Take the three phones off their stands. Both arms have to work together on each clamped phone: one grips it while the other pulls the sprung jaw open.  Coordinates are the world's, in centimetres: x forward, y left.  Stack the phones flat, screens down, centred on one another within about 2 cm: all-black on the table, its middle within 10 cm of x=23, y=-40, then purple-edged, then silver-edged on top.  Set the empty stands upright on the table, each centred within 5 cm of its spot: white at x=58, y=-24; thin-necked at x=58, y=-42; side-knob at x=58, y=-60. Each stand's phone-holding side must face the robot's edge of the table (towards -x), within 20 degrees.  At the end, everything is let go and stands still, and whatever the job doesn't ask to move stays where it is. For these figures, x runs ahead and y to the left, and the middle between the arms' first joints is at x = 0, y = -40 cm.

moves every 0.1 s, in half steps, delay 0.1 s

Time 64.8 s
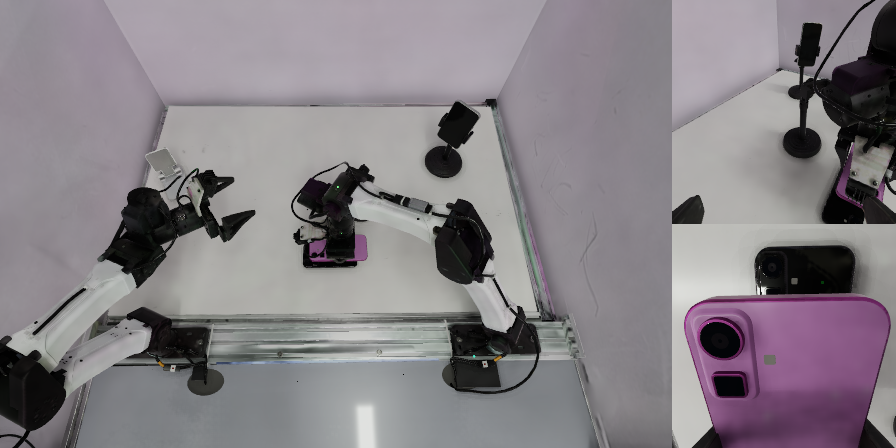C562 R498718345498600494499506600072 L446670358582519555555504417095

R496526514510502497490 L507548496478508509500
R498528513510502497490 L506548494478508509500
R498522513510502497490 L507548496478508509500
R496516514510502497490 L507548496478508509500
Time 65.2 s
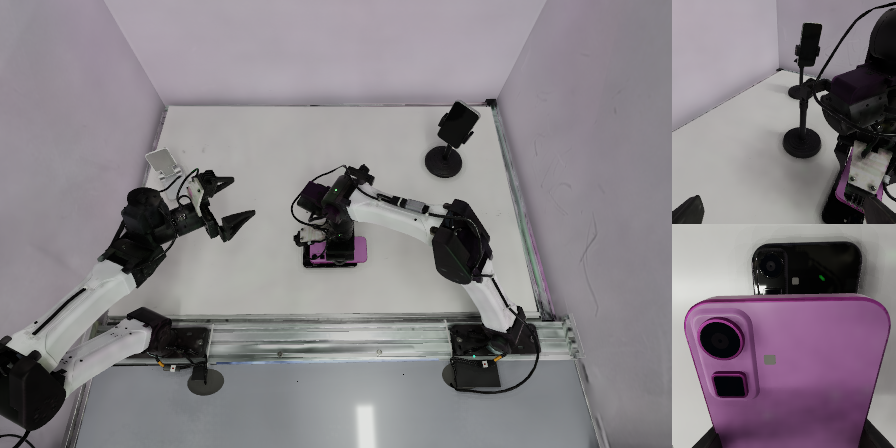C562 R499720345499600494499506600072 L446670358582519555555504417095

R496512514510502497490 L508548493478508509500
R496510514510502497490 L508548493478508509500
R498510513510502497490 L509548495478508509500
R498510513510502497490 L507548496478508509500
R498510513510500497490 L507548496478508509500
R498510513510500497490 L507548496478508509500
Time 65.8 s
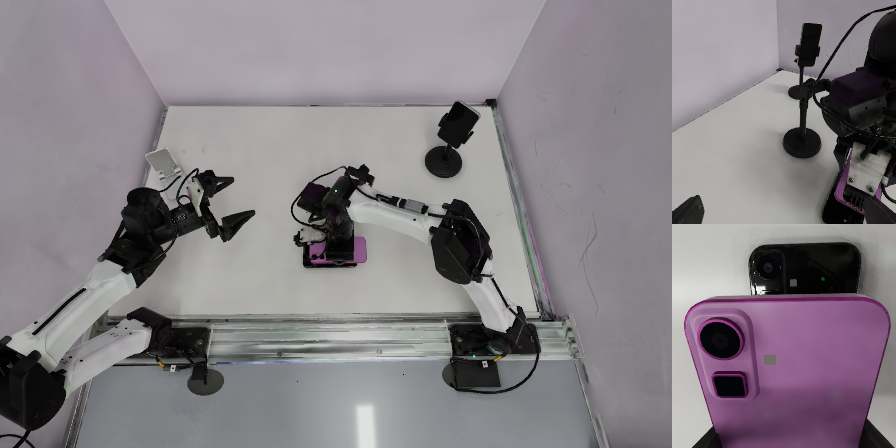C562 R498720345498600494499506600072 L446670358582519555555504417095

R500510513510500497490 L507548496478508509500
R500510513510500497490 L509548495478508509500
R499508511507500496490 L507546496478506509500
R498506513508500498490 L504540494482504508500
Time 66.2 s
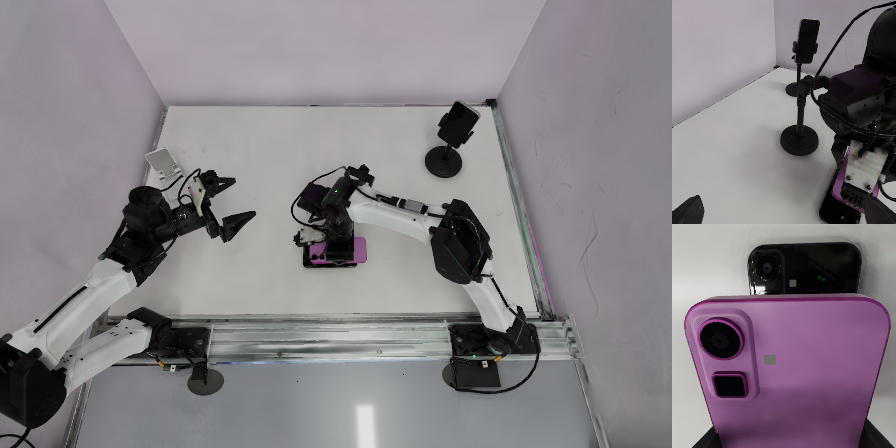C562 R498721345498600494499506600072 L446672358582522552553501416095

R498506513510500497490 L502532493485504507500
R498506513510500497490 L503528495487504506500
R498506513510500497490 L503526495487504506500
R498506513510500497490 L503526495489504504500
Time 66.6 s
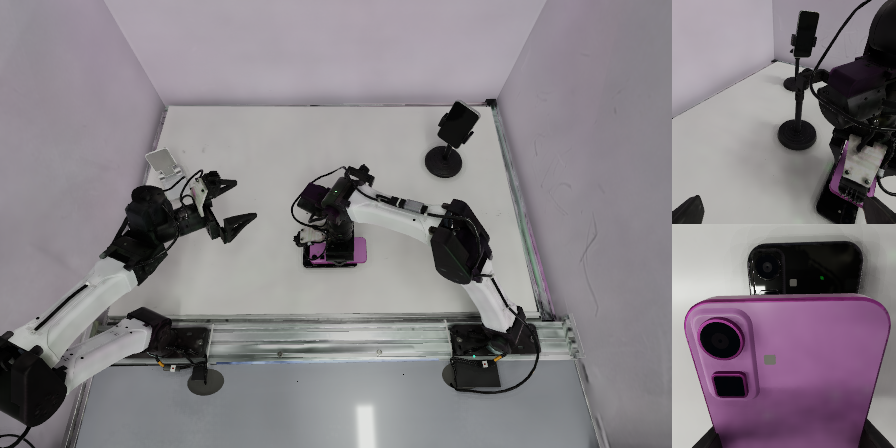C562 R498721345498600494499506600072 L447672358582523552553501415095

R498506513510500497490 L503524495489502504500
R498506513510500497490 L503526495489502504500
R498506513510500497490 L501526497489502504500
R498504513508500498490 L501526497489502504500
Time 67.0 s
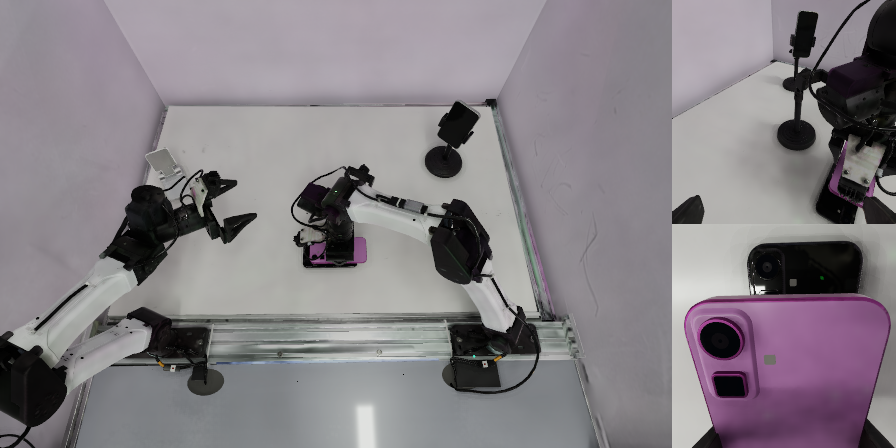C562 R499721346499600495499505600072 L447672358583523552553501415095

R497504511508500498490 L501526497487502504500
R496504508 L501526497489502504500
R496500508 L501526497489502504500
R496500506 L501526497489502504500
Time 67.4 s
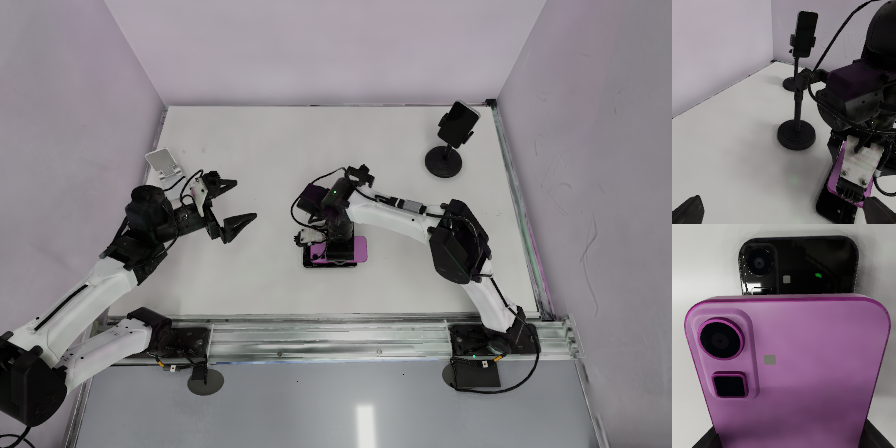C562 R499722346500600497499503600072 L447672358583523552553501415095

R496500506 L503526497489502504500
R496500506 L503526497489502504500
R496500506 L501526497489502504500
R496500506 L501524496489502504500
R496500506 L501524496489502504500
R487506506 L501524496489502504500
R480510509502502499490 L501524497489502504500
R467522509501504497490 L501522497489500504500
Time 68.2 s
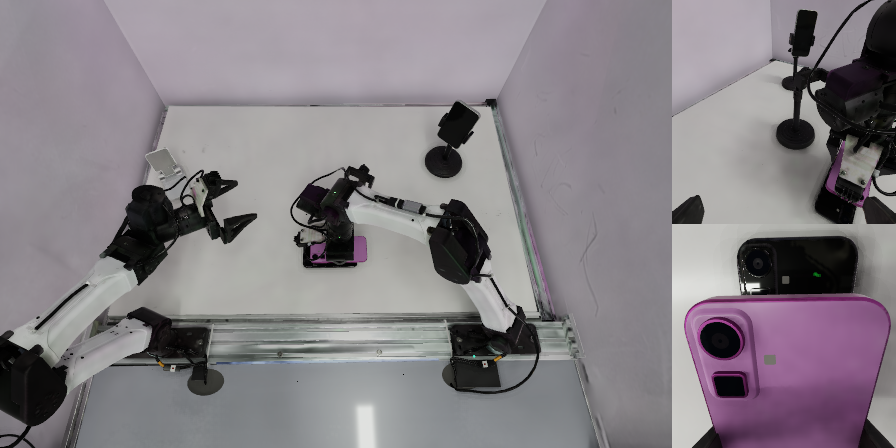C562 R499723346501600496499504600072 L447673358583523551552501415095

R453528511 L501522497489500504500
R461526511500504500490 L501522497490500503500
R475524508 L499522498490500503500
R490516508 L499522498490500503500
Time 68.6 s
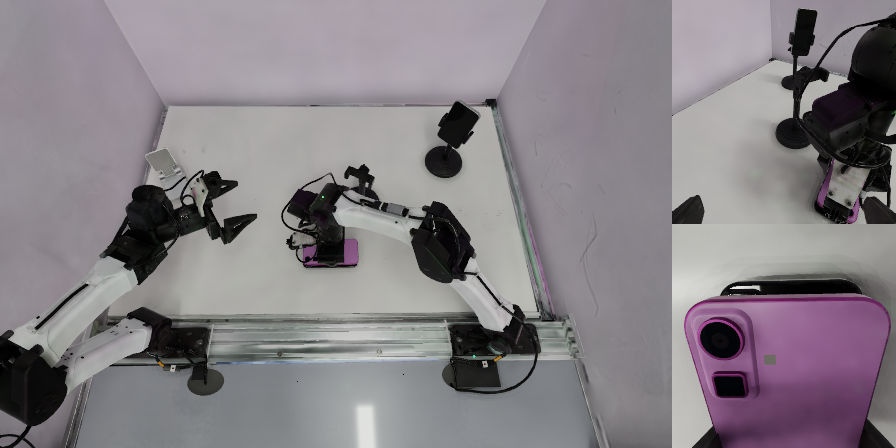C562 R493730347502600496500504600072 L447673358583523551552500415095

R492510507 L499522498490500503500
R490502509 L501522497490500503500
R492502509 L501522497490500503500
R496502506 L501520497490500503500
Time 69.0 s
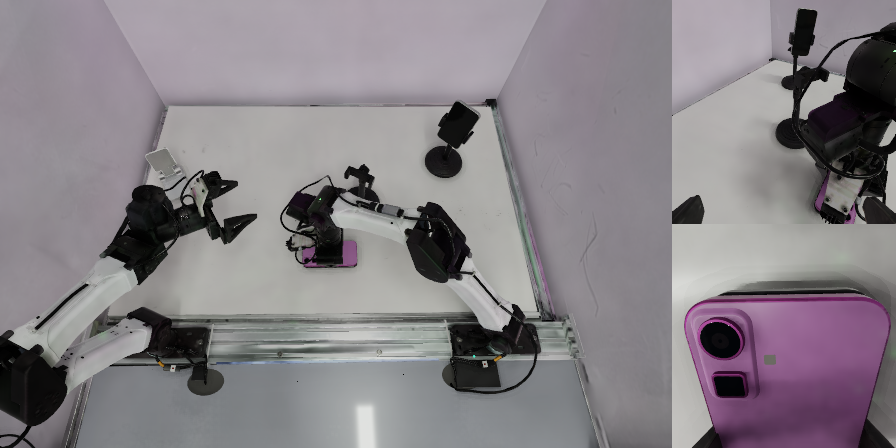C562 R493731347502600496500504600072 L447673358583523551552500415095

R497502505 L499520498490500503500
R499502504500502500515 L499520498490500503500
R501502504500502500515 L499520498490500503500
R501502504500502500514 L501518497490500503500
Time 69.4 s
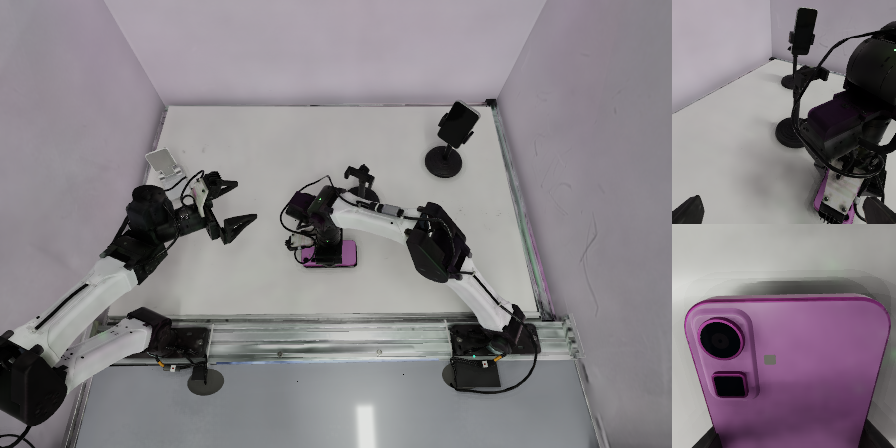C562 R492731348501600496500504600085 L447673358583524551552500415095

L501518497490500503500
R501502504 L501518497492500502500
R501502504 L500516500492500502500
R501492504 L500516500492500502500
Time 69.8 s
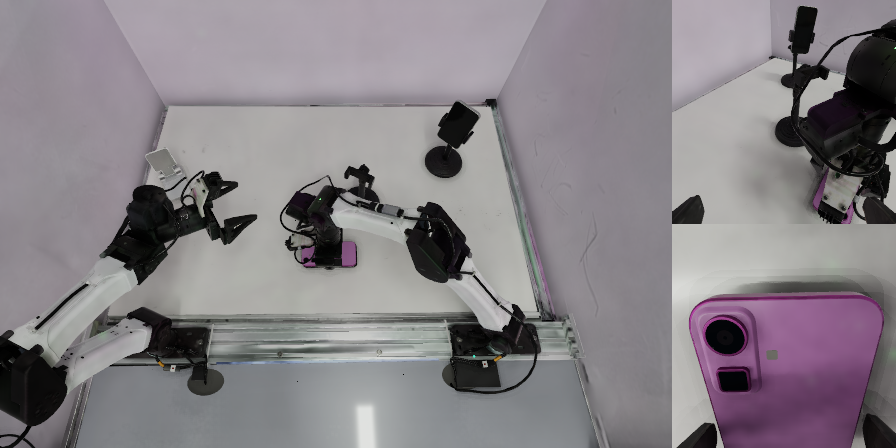C562 R492731348501600496500504600085 L447674357583524551552500415095

R501482504 L500516500492500502500
R501456502 L502516499492500502500
R501430502 L501516497492500502500
R506406500503506501500 L500514500494500502500
R518396496502510499500 L500510500
R525418492501510497500 L500510500
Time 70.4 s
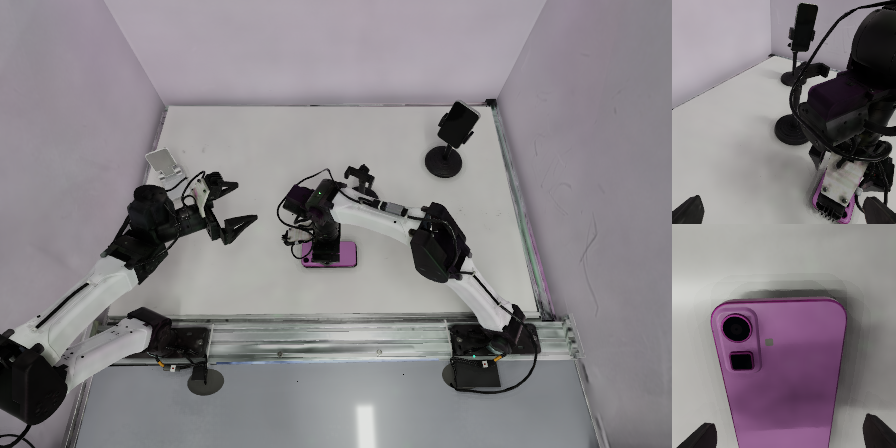C562 R491724348501600496503503600085 L447674358583525550552499415095

R538406494505520503510 L499510498
R549394496511532509510 L500510500
R546404498511528509507 L500510500
R557410500514536510500 L501510497
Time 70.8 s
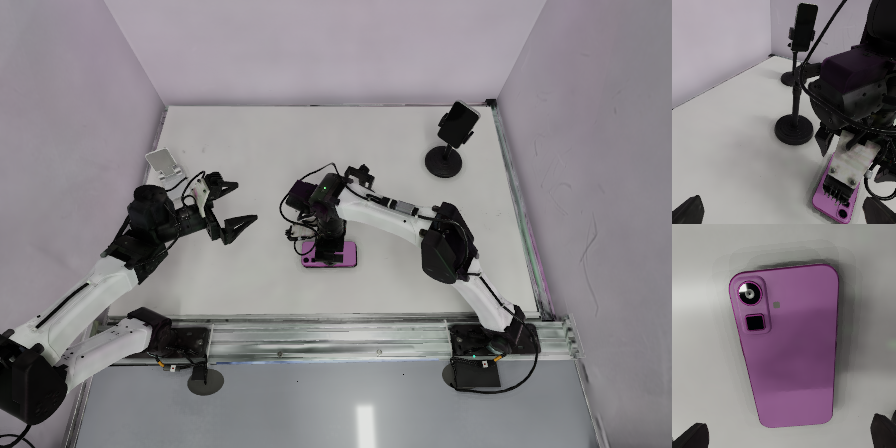C562 R496712346499600499513501599095 L447674358583525550552499415095

R559424508514542512500 L499510498
R576440507514550510500 L499510498
R574432514520554515500 L500510500
R566428522523556520500 L507510502
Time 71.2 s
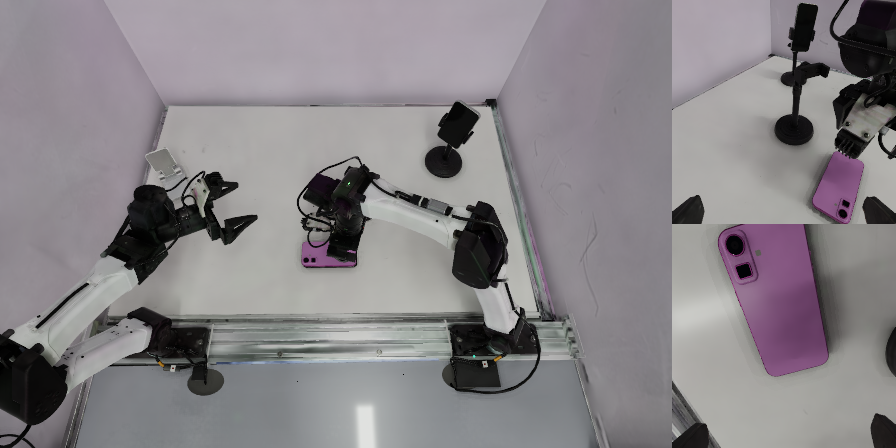C562 R507705346497600504534497594095 L447674358583525550552499415095

R564430528525556519500 L514512504494496502500
R562436536525558519500 L533512510496492501500
R562440543524558515500 L551508515498486501500
R558444548524556515500 L570504521502478499500
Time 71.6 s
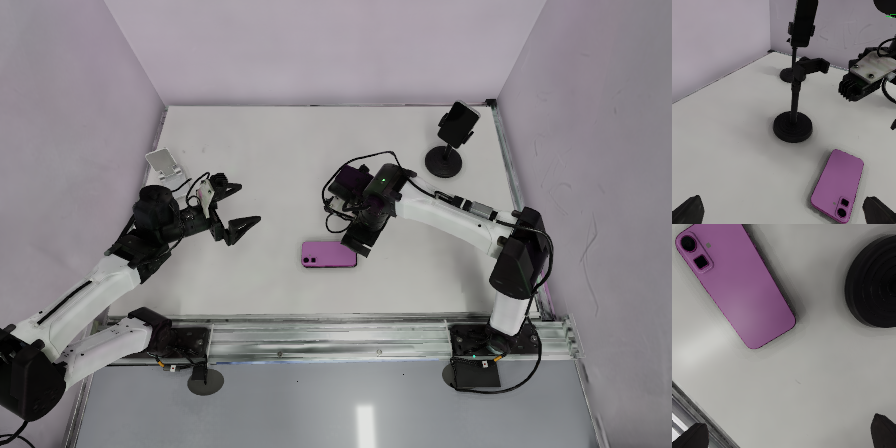C562 R516698349492599514555493583095 L451677357582528549552499414095

R557446551523554513500 L577498529503470497500
R543456541518542511500 L559488531506468494500
R543456541520540508500 L556484536508464491500
R543456541520540508500 L558482536510460491500
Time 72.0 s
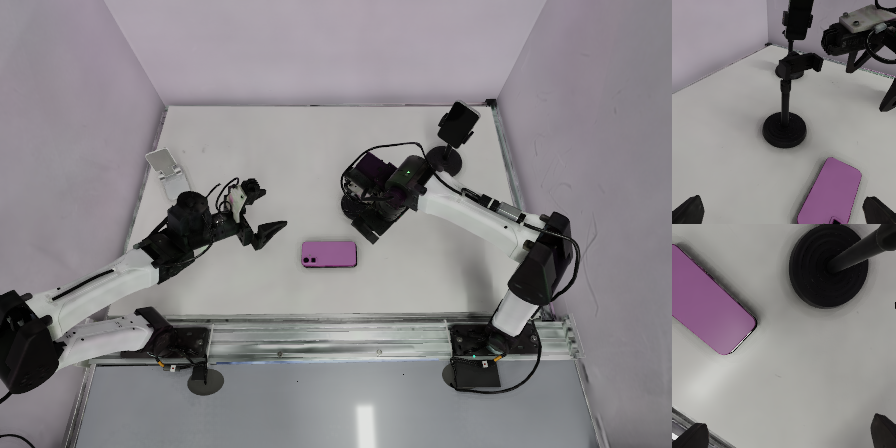C562 R522692355492597523573490567095 L464681358577530556559500419095

R540458538520536508500 L556480530510464491500
R543452541520538510500 L562484524509462489500
R544448544522540510500 L561482524510458486500
R539452542521536508500 L557482521510462486500
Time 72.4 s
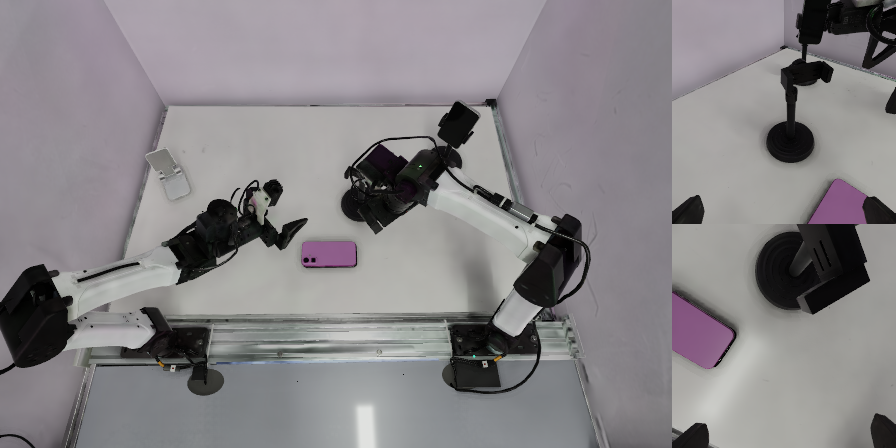C562 R527688359494595529583489555095 L474682359571529564566503425095

R538450544521538508500 L563486517510460484500
R536444545524538509500 L561486518510458484500
R536438545524538509500 L564484515511458484500
R539432548527540510500 L568492514511458484500
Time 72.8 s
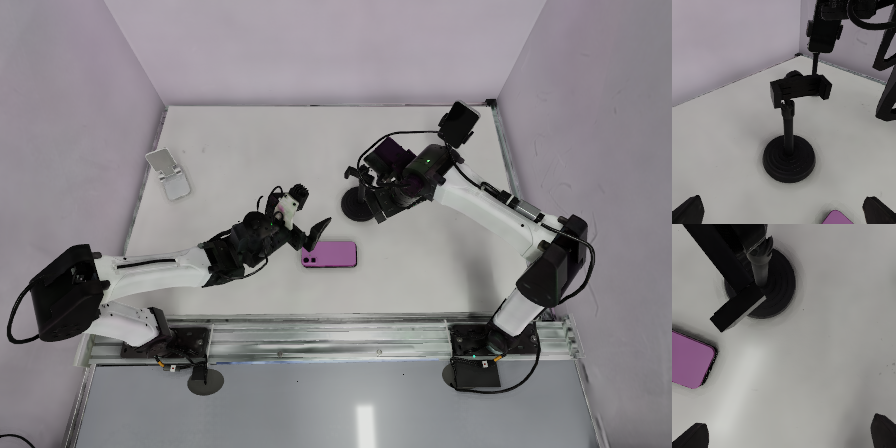C562 R531686364498594535591487540095 L487684359563525573575504434095

R541428550528540510500 L564496517511456482500
R542434545526538508500 L558498517509458482500
R547430548528542508500 L549498528507464483500
R550426551530546509500 L538496540508470485500
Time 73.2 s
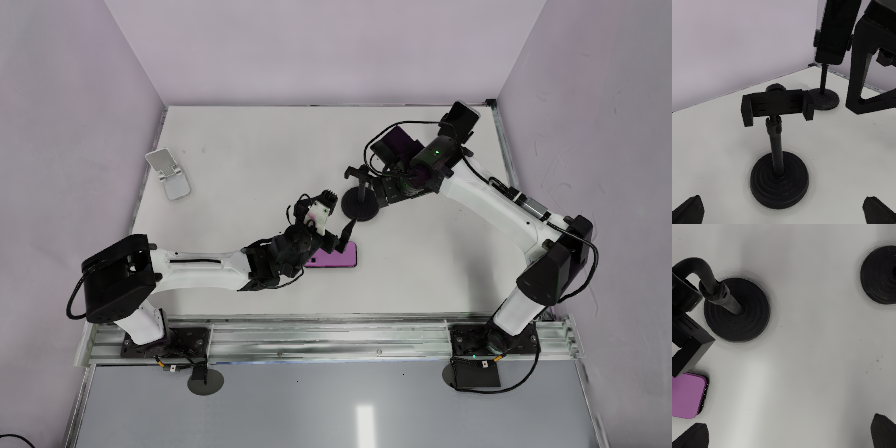C562 R535681370501591542597488523095 L500686360553520582583505445095

R557422557532552508500 L523490545506476487500
R561424558534554508500 L513492540503484491500
R564428559533556506500 L500494525502488493500
R563436557533556504500 L493492517500490494500
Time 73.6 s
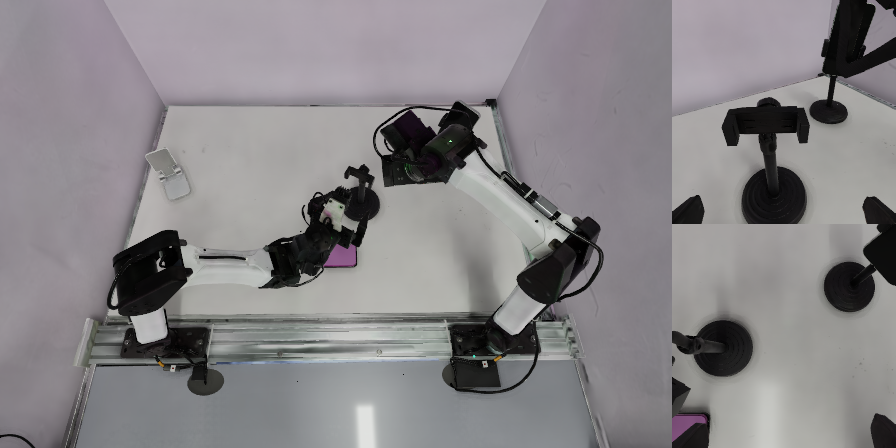C562 R542671379509584554600492496095 L504686365548516586587503451095

R563442557533556504500 L493496511501492496500
R564446559531556505500 L494500506501492496500
R565448559533556504500 L494500506501494496500
R565444559533556504500 L494500506501494496500
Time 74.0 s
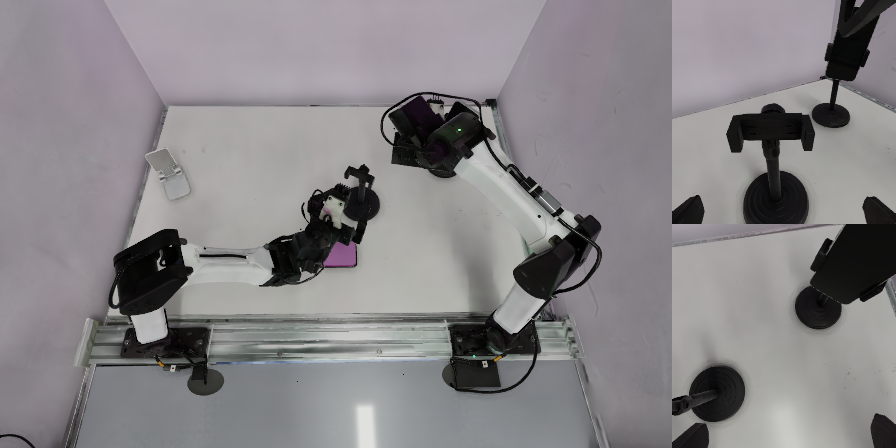C562 R549665387520577560596498471095 L504685365548515586587503451095

R569448557535556503500 L494500506499494496500
R571448557535556503500 L494502506499494498500
R573458556534554501500 L494504506499494498500
R571464555532548500500 L494504506499494498500
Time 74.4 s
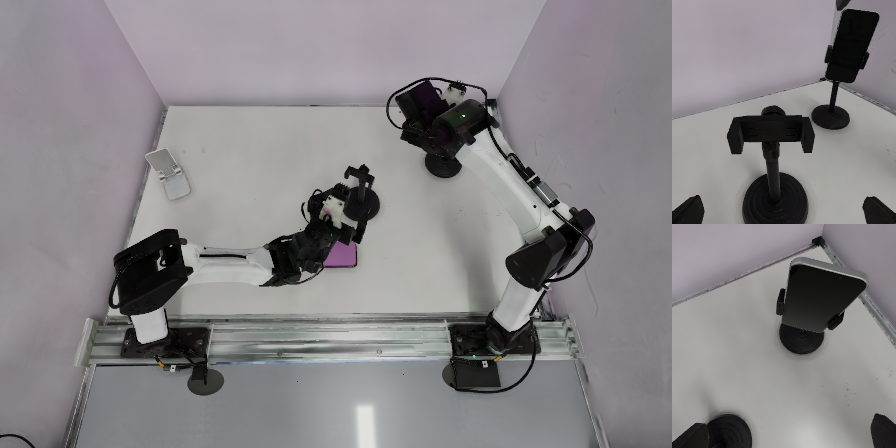C562 R556661394530571563587506452095 L504685365548515586587502451095

R559470544525538500500 L494504506499494498500
R547478539523528499500 L494502506499494498500
R535480537521520499500 L494502506499494498500
R530486534518514498500 L494502506499494498500
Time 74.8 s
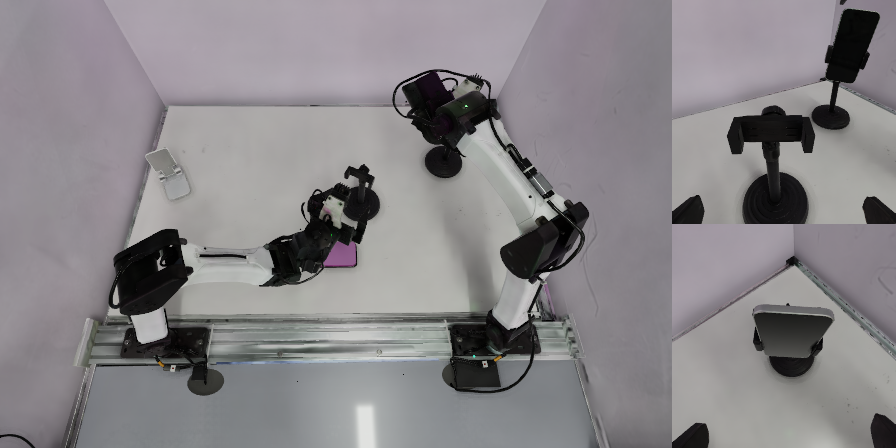C562 R562661399539568563580510440095 L504685365548515586587502451095

R528492533514512498500 L494502506499494498500
R526498529511510496500 L496502506499494498500
R523502524508508493500 L496502506499494498500
R520506523506506494500 L496502506499494498500
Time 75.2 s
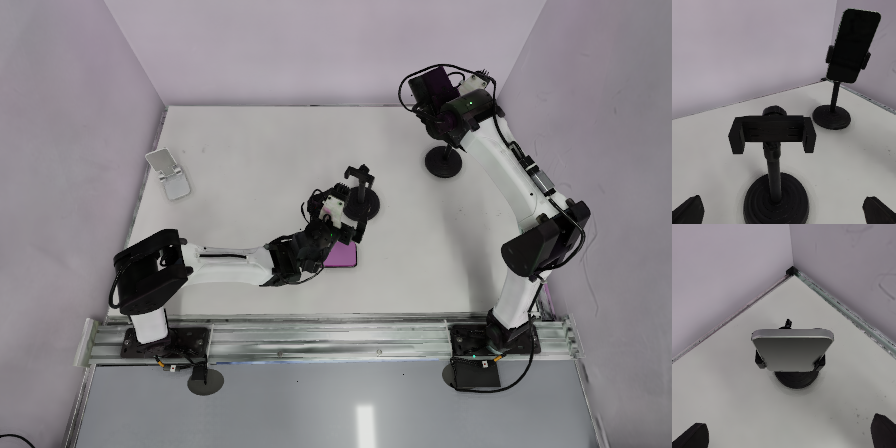C562 R565661402539566564577514438095 L504685365548515587587502451095

R520508521506506492500 L495502504
R522508522504504492500 L495502504
R519508519504504492500 L497502503
R515504514503502491500
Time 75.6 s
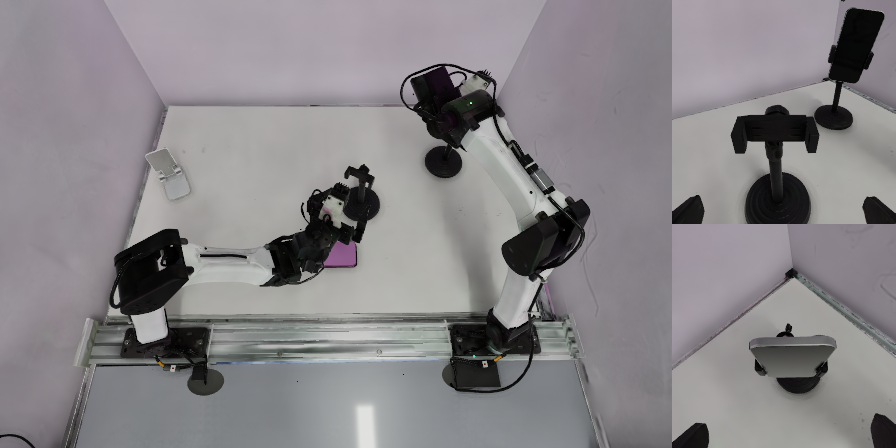C562 R566662404540565564576516437095 L504685365547515587588502452095

R512502511503502491500
R511500509501502491500
R511498507501502491500
R511498507501502491500
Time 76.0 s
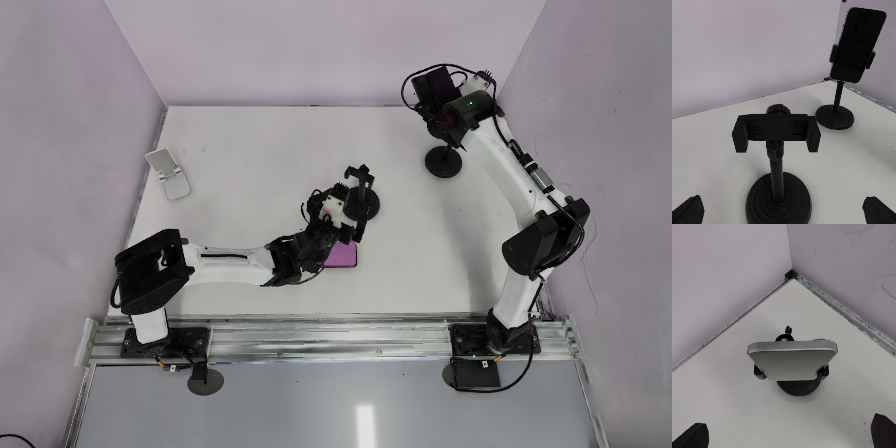C562 R566663405540565564576515437095 L503686366546515588588502453095

R511496507501502491500
R511494507503502491500
R513494506503502491500
R512494504503502491500
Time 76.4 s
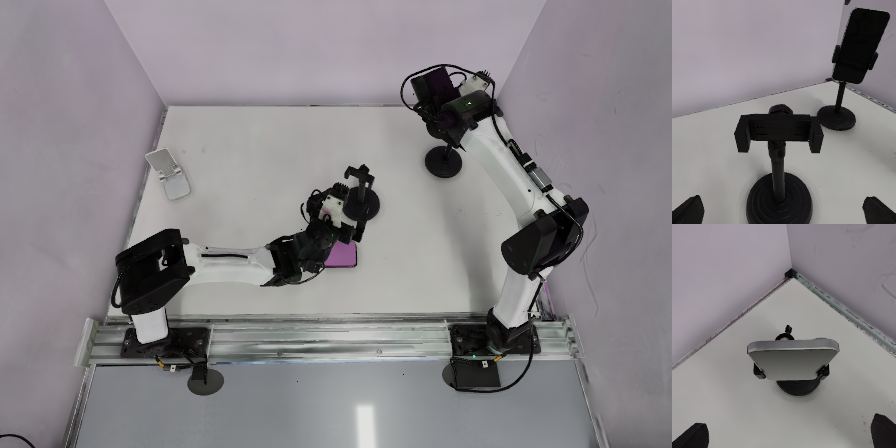C562 R566663405540565564576515437095 L503686366545515588589502454095

R512494504504502492500
R512492504504502492500
R512494504503502491500
R512492504503502491500
R512492504503502491500
R512492504503502491500
R512492504503502491500
R512494504503502491500
R510494505504502492500
R508496504
R508498504
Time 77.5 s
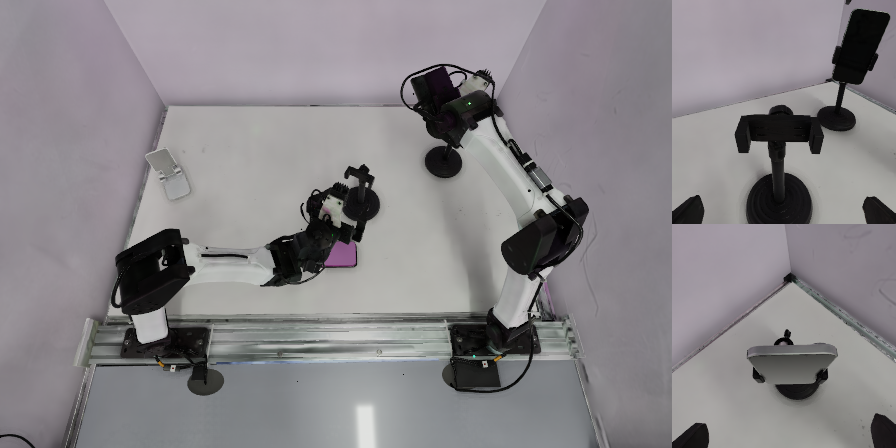C562 R567662405542564565576514437095 L503686366545515588589501454095

R507498502
R507500502
R507500502
R507500502
R507498502
R507498502
R506498500 L503500510
R506498500 L508500516
R507498502 L517500539502500499500
R507498502 L523500558504500501500
